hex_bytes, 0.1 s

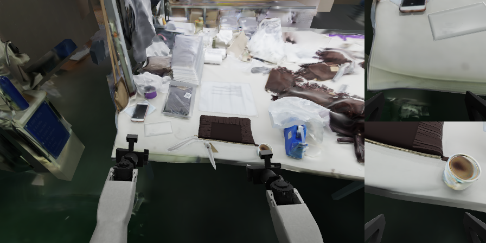R 334 726 377, 4 60 80, 99 -12 4, 89. L -221 718 447, -7 61 79, 99 12 -1, 89. Base. Camera 804, 0 75 66, 100 0 0

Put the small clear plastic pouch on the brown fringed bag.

7FE8127FF7F480480602380080080080080080001B800800800
